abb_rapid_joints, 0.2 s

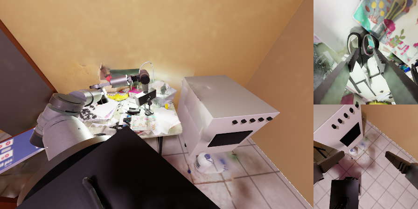R joints 166 -87 -75 -93 -13 137 -22, 597 -381 274, 50 0 -87, -1 -100 0, 92. L joints -132 -42 137 -100 -63 97 59, 514 475 46, -1 -3 -100, -99 13 0, 32. Torso joints 584. Base. Head 42 42. Camera 128 40 620, 56 49 -66, 66 -75 0
T_ROB_R: MoveAbsJ [165.8,-87.5,-74.9,-92.6,-13.1,136.9,-21.6], vmax, fine, tool0;
T_ROB_R: g_MoveTo 92.0;
T_ROB_L: MoveAbsJ [-132.5,-42.4,137.2,-99.6,-62.6,97.3,59.4], vmax, fine, tool0;
T_ROB_L: g_MoveTo 32.1;
Set_torso [583.7];
Set_base [0.0,0.0,0.0];
Set_head [42.0,41.9];

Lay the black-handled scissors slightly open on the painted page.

T_ROB_L: MoveAbsJ [-133.4,-44.7,139.2,-99.2,-60.1,97.9,58.9], vmax, fine, tool0;
T_ROB_L: g_MoveTo 30.6;
Set_base [0.0,0.0,-0.2];
Set_head [41.9,41.9];
